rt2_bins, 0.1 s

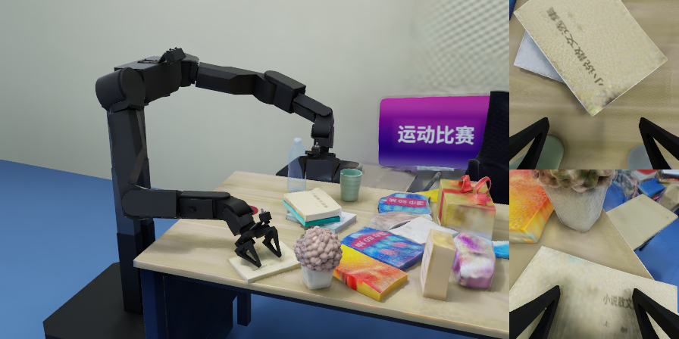R 543 -336 33, 71 -34 -61, -43 -90 1, 82. L 572 142 116, 2 -38 -93, -100 -2 -2, 100. Camera 977 -1674 820, -31 88 -34, 94 34 0

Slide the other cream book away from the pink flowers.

0 121 135 128 129 128 128 47 128 128 128 128 128 128 0
